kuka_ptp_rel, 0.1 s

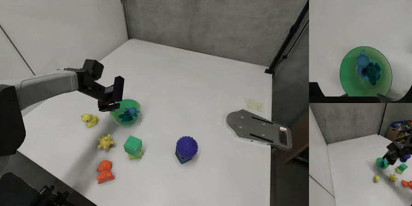R joints 13 144 118 -37 24 78, 577 102 147, 50 -30 -81, -85 -38 -37, 55. Camera 224 -302 668, 61 33 -72, 45 -89 -3

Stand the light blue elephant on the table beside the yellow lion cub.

PTP_REL {A1 -0.41, A2 0.78, A3 0.57, A4 0.58, A5 -0.11, A6 -0.33}
GRIP(55.3)
